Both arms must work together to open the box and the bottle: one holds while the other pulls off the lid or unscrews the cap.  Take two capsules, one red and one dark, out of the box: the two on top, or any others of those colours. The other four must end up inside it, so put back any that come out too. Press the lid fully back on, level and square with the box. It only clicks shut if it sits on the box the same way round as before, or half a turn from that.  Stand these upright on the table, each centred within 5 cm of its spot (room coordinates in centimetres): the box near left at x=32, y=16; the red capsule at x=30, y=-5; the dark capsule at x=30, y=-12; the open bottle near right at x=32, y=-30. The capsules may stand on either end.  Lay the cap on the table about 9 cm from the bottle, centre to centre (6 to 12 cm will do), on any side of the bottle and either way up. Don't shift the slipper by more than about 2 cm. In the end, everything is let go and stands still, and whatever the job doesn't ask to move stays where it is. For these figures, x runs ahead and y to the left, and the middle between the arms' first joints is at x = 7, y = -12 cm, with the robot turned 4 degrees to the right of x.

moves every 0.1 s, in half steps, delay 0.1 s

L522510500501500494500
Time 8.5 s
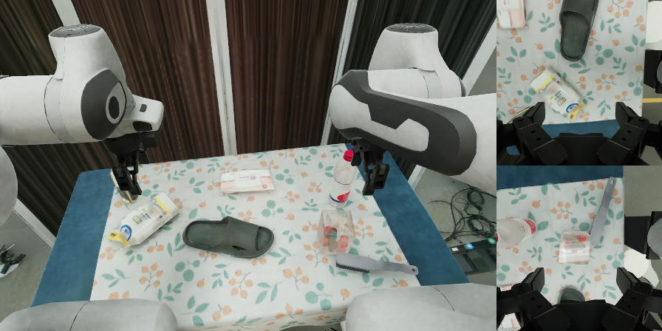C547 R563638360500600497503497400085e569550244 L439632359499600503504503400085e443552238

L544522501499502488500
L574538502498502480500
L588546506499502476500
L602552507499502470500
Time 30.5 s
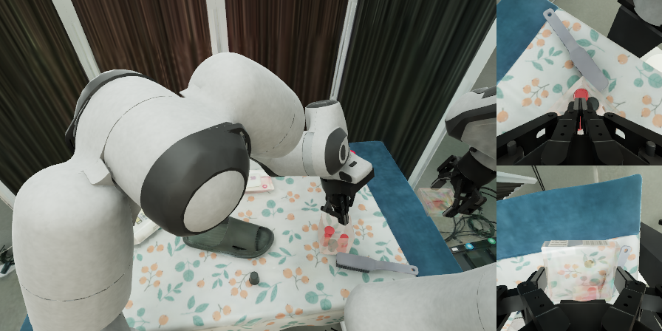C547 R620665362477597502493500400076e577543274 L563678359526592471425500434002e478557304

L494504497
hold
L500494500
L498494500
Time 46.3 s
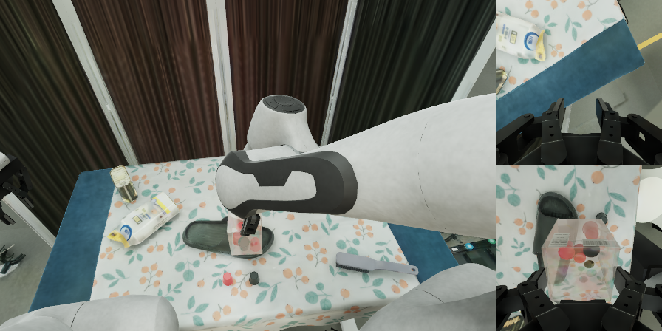C547 R493659347477597500501501400076e569545261 L369644346501600500459500409040e433547250

R389502484500496500490
R389500484
R389500484500496498490
R389500484
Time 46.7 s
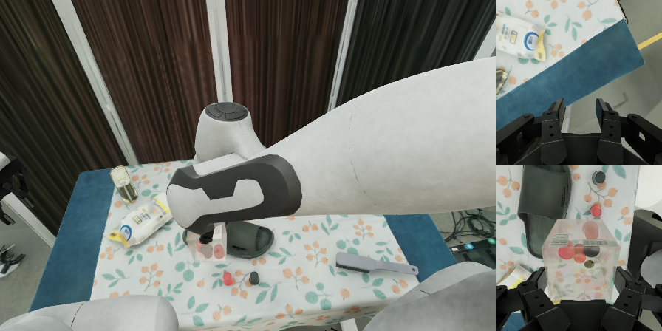C547 R470659343477597499504500400076e560543272 L369644346501600500459500409040e433547250

R389502484500498500490
R389502484500496500490
R389502484
R393508484500496500490
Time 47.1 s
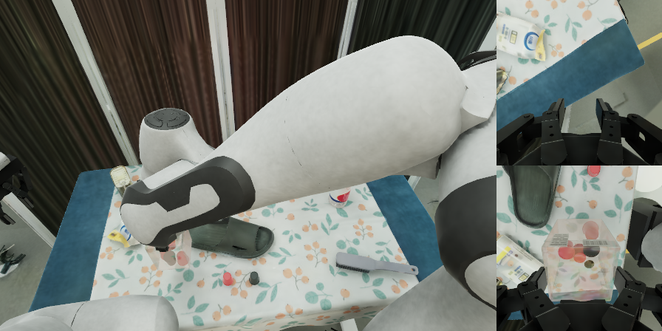C547 R447659338477597499507500400076e551545284 L369644346501600500459500409040e433547250

R401516485
R437542491
R462562498
R490576503
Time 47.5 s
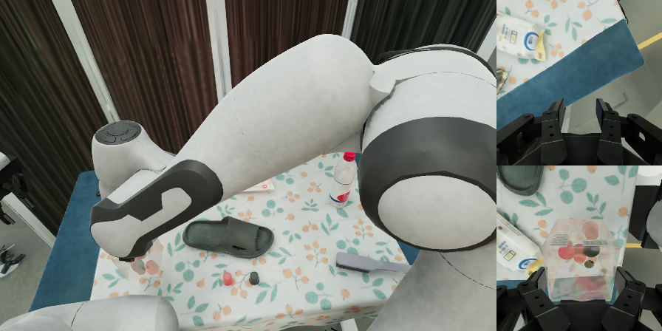C547 R430664335477597498509500400076e541549298 L369644346501600500459500409040e433547250

R494574503
R498564502
R496556502
R496538502
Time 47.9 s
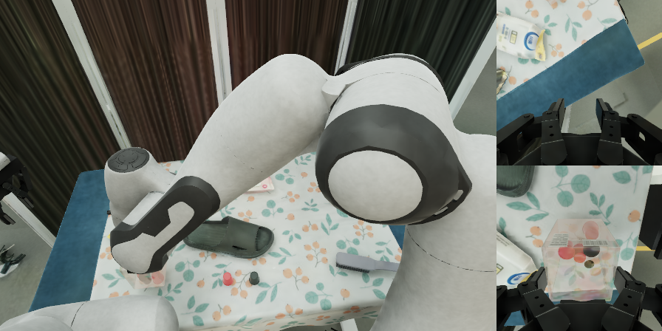C547 R430679335477597498509500400076e535554305 L369644346501600500459500409040e433547250

R496524500
R498514502
R498516500
R496514500
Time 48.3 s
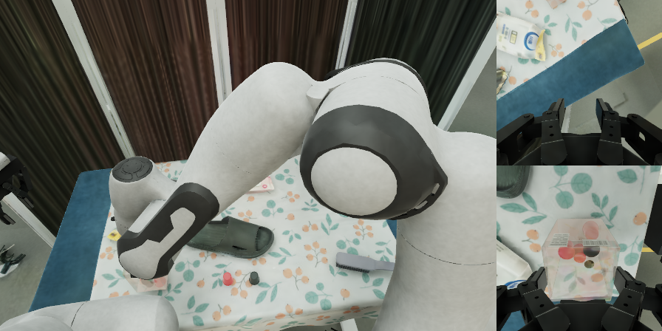C547 R430684335477597498509500400076e533556308 L369644346501600500459500409040e433547250

R496506502
R496500502500500500514
R498500500500500500508
R498502500500500500508
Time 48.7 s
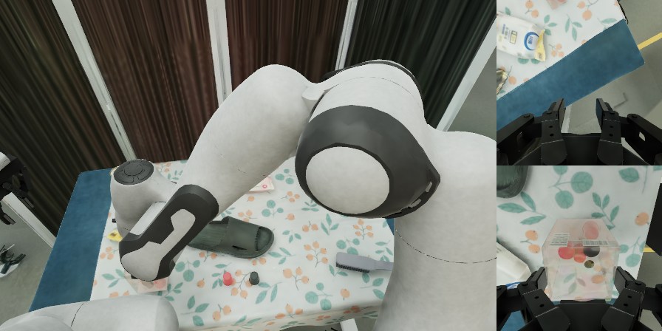C547 R429685335477597498509500400079e532557308 L369644346501600500459500409040e433547250

hold
hold
hold
hold
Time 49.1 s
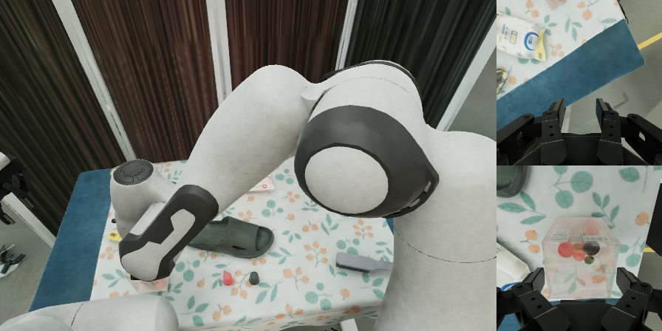C547 R429686335477597498509500400085e533557308 L369644346501600500459500409040e433547250

hold
R500474500
R500450500
R515418506
R531410510
R575434529498506496475
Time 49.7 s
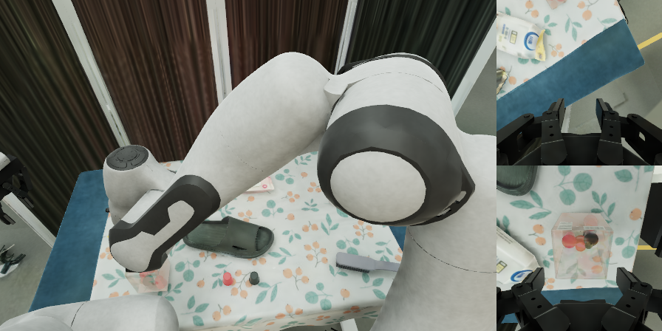C547 R430674336477597499509501400085e538553303 L369644346501600500459500409040e433547250

R610464543497512494475
R629482553499512494479
R623480552498510496488
R619478548499512494500
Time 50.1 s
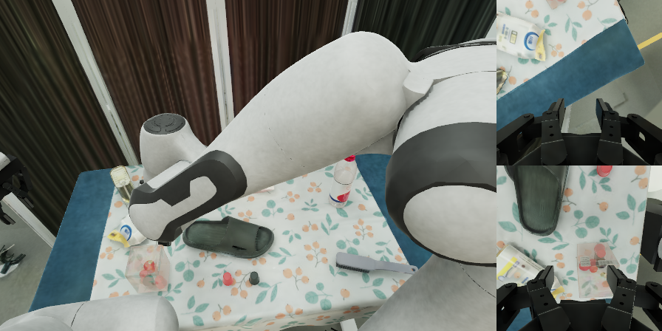C547 R452666346481598500501500400061e549546291 L369644346501600500459500409040e433547250

R621480548499512494500
R623480550498512496500 L526504501499496492540
R623478550498512496500 L554510504496494483540
R621478550498510496500 L590516506495492475540
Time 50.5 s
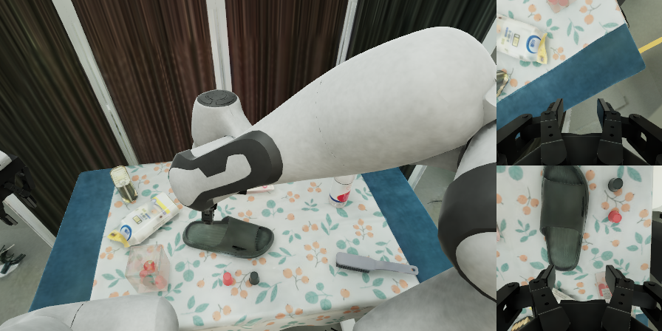C547 R478661358485599501491499400060e556544280 L372644346505600499460501408047e433547250

R619480550499510494500 L608518508493490469533
R621482550499512494500 L624522508492488465524
R621480550499512494500 L628522508492486463515
R619478550498510496500 L632524509492486463505
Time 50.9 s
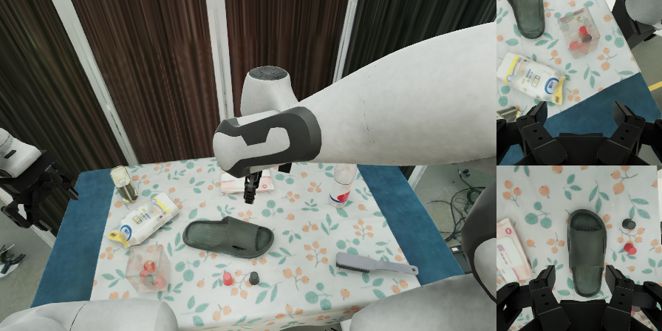C547 R503657369489599501481499402060e561543275 L396648348529596495468505405083e431547251

R621478552498510496500 L630524509492488463500
R621480552499512494500 L628524510490488463500
R619480552499512494500 L628524510490486461500
R615480551497510494500 L628524510492486461500
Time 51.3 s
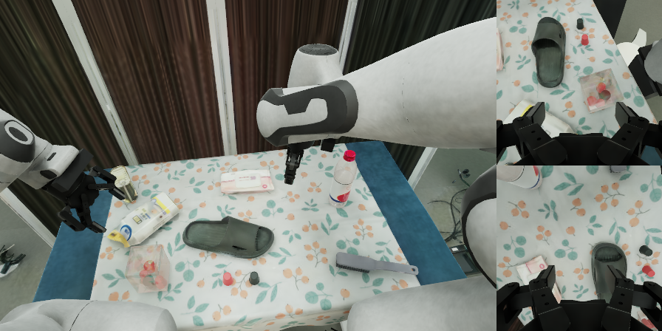C547 R530653381493600502472500404060e563543274 L423653349555583493479505402085e429547254

R617480553496510496500 L628524510492486463500
R617480553498510496500 L630524511492488463500
R611480551498510496500 L627526512492488463500
R592484541498510496500 L609524512494488467500
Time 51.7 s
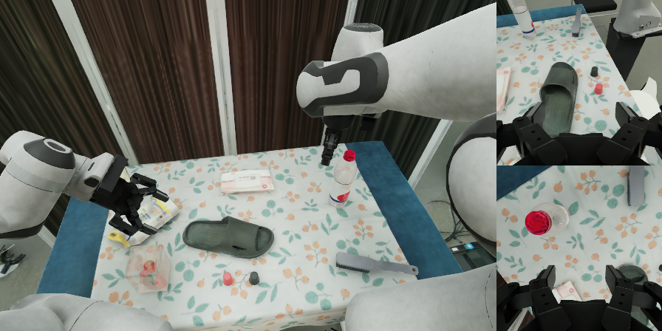C547 R555649392497600501464500407060e565543280 L451657351577563494490503401085e426545261

R575486535498508496500 L593520511495490473500
R550490522 L566512507496492481500
R537492514498502498500 L546510503497494488500
R515496508 L518504502499496494500
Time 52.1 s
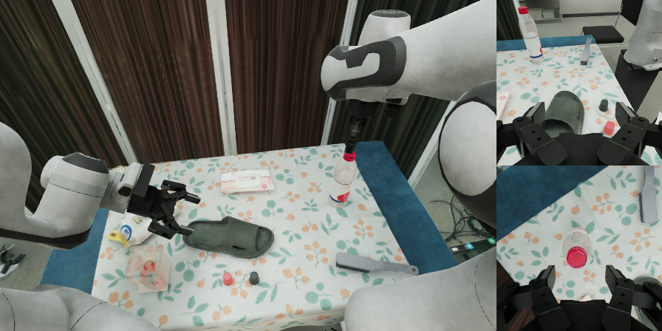C547 R570646399500600501459501409060e567543285 L469661353588548497497500400085e427544272

R504500502 L504502500
R496500498
hold
hold
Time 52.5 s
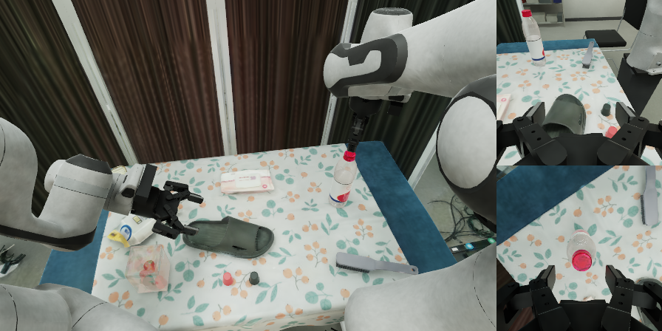C547 R571646400500600501459501409060e567543286 L470661353589546498498500400085e427544274

hold
R498522498
R496544498
R496550502
R496540504
R498526504
